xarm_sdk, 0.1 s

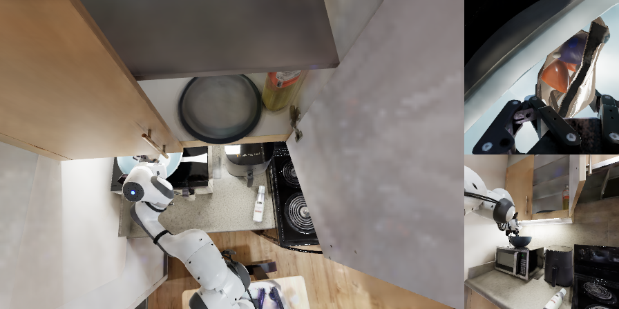R 809 331 351, 58 9 -81, 57 66 48, 62. Camera 475 -10 1351, 29 -4 -96, -14 -99 0
arm.set_servo_cartesian([809.2, 330.7, 351.5, 149.1, 19.7, 127.9])
arm.set_gripper_position(591)

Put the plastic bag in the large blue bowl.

arm.set_servo_cartesian([814.9, 334.3, 354.4, 148.4, 19.9, 126.1])
arm.set_gripper_position(267)
